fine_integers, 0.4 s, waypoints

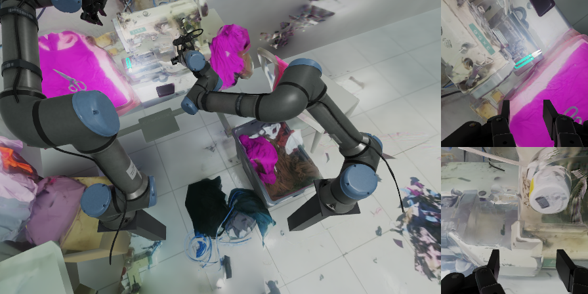R 716 173 156, 74 27 -62, 35 -94 0, 60. L 652 445 439, 30 3 -95, -90 33 -27, 36. Camera -254 24 1093, 44 -1 -90, -7 -100 -2
71581,17330,15624,-26514,-4754,-12935,6027,65155,44461,43894,-16678,23390,-2180,3642

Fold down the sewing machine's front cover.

75103,18439,13182,-26514,-4761,-12934,6008,65154,44462,43904,-16671,23379,-2192,3615
